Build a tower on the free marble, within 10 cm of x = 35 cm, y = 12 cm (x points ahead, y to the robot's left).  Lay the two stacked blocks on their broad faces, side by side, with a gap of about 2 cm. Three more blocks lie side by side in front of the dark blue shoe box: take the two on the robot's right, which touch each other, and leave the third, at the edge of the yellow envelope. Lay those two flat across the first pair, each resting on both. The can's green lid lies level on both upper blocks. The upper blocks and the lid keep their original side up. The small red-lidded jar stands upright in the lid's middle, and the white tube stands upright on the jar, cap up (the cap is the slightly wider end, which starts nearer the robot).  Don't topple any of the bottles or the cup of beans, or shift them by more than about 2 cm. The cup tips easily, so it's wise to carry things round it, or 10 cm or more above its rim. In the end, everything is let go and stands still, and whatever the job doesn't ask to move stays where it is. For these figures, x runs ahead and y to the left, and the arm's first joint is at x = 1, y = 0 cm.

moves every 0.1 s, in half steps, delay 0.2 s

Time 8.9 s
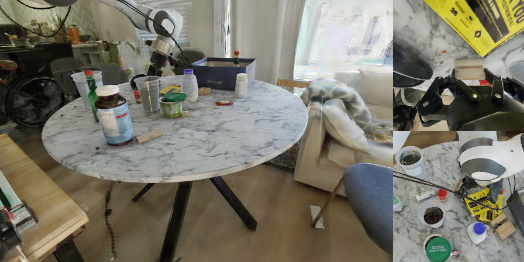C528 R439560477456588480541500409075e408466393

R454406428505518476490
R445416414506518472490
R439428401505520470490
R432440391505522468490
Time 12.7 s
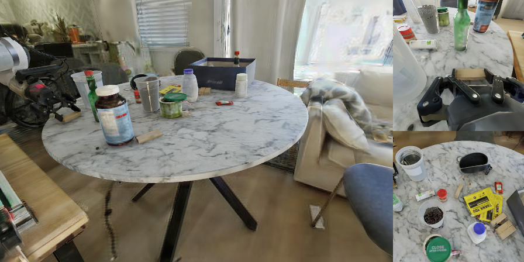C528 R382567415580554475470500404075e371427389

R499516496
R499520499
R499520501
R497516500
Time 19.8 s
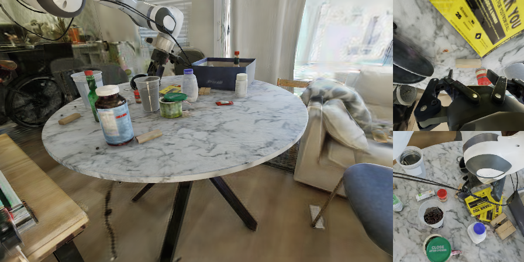C528 R441559478457588479545501411088e408473395

R496498496
R496498496
R496498496
R496498496
R497498497
R497496497
R499494499
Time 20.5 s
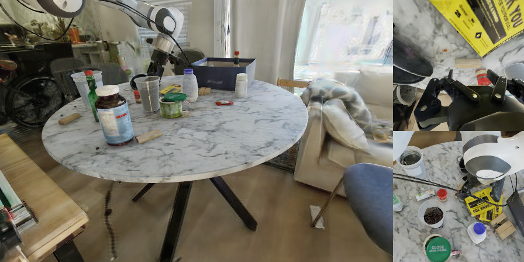C528 R440559478456587478545501411088e409473395

R499496499
hold
hold
hold
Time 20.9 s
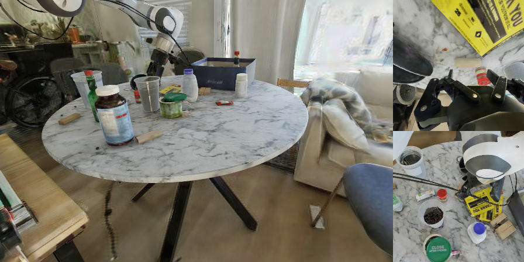C528 R440559477456587478546500411088e408473395

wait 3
R504526504
R505550509503502497500
R505562509e501536504
R505566509
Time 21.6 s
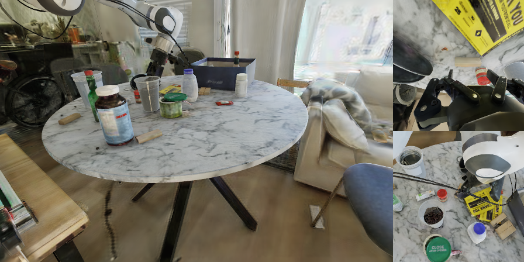C528 R440559477456587477546500411088e408472395

R503554506
R500538506503502500500
R501526507e503524500
R504518507
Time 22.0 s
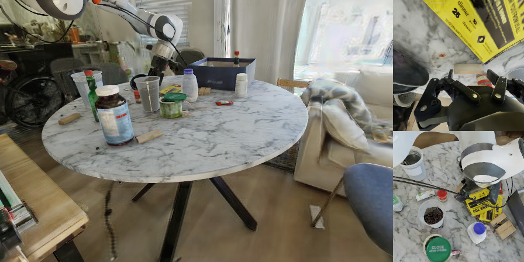C528 R439566477457587477546499411088e409474395

R504516510
R503516511e506524497
R503514511504504502500e506524497
R504514513504504502500e506524497
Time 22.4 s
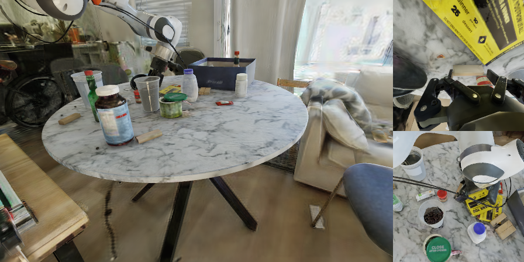C528 R439567476458587476547498412088e409474395

R504512510503506503500
R505510509
R505506509
R504502507
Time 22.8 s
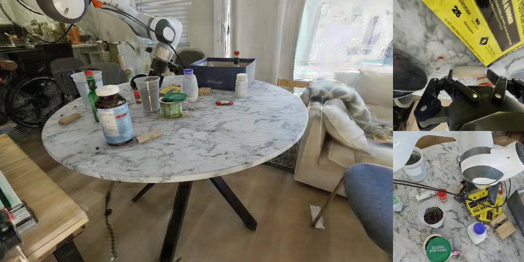C528 R439569476457587477546499411088e409475394

R503498506501500499472
R500496503500498500472
R500496500499498499473
R499496499499498499483
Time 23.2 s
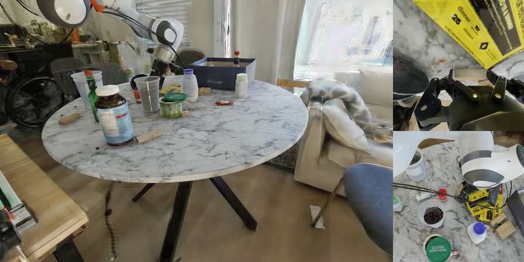C528 R440569478456587479544501410082e410478394

R496498496497498500485
R496498496497498500484
R497498494497498500485
hold
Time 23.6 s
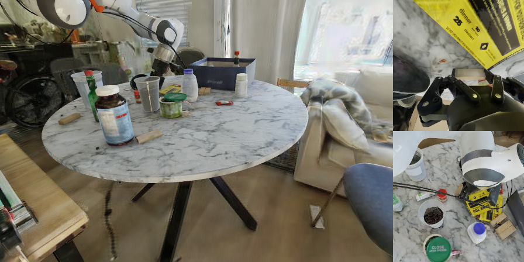C528 R440569478456587479545501411075e410478394

hold
hold
hold
R499468493499502499490
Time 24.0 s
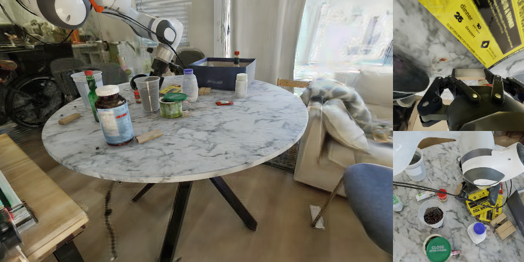C528 R440569477456587478545500411075e409477394

R495434489500504497490
R488408478502506493490
R480390467502508490490
R471386453505512485490
R462388443508514482490
R449396432510516479490
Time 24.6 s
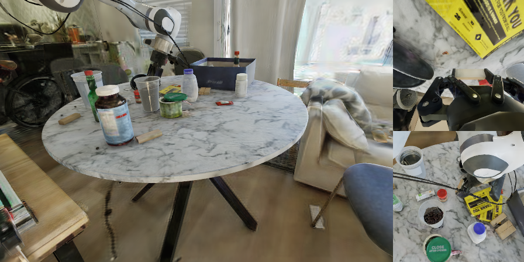C528 R441558478461590480543499410075e409466392

R434406416509516478490
R418428399506518478490
R405446386505518476490
R398464376505520470490
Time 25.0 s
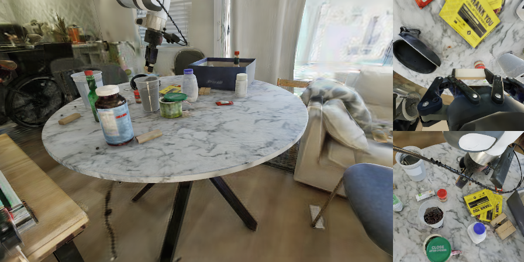C528 R442539479473596490536501407075e405442383

R400470372506520466490
R403470366509522463490
R410466365512522458490
R410466359511524451490
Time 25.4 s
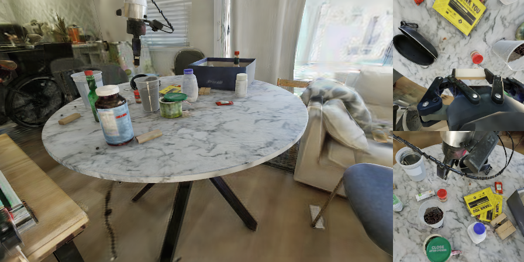C528 R431532470486599495528500404075e393422371

R407470354513526447490
R400476346514528440490
R400480341514530437490
R403488335513532432490
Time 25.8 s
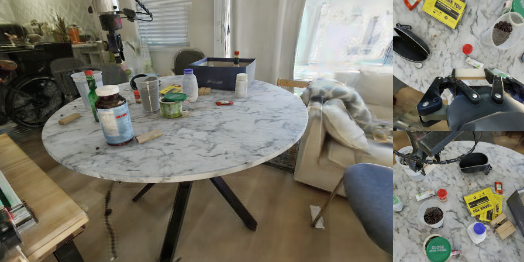C528 R421528458504600500518499402075e378409359

R409492332510534430490
R406506341509534428490
R404518353506534431490
R394548380497536439490
